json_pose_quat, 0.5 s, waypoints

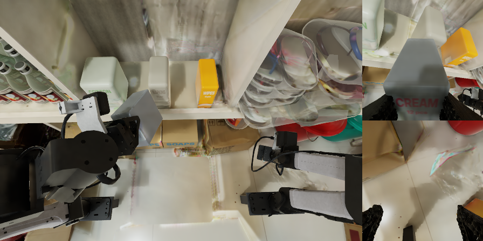R 202 -441 264, 25 -26 -93, -30 -94 18, 93. L 208 124 679, 78 -28 -56, -3 -91 42, 45. Camera 51 6 1038, 40 -2 -92, -3 -100 1
{"right": {"position": [0.202, -0.441, 0.264], "rotation": [0.114, 0.973, -0.136, 0.146], "gripper": 0.093}, "left": {"position": [0.208, 0.124, 0.679], "rotation": [0.198, 0.880, 0.080, 0.424], "gripper": 0.045}}

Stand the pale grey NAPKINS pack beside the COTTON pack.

{"right": {"position": [0.150, -0.500, 0.234], "rotation": [0.105, 0.966, -0.223, 0.076], "gripper": 0.094}, "left": {"position": [0.225, 0.135, 0.681], "rotation": [0.123, 0.833, 0.060, 0.537], "gripper": 0.000}}
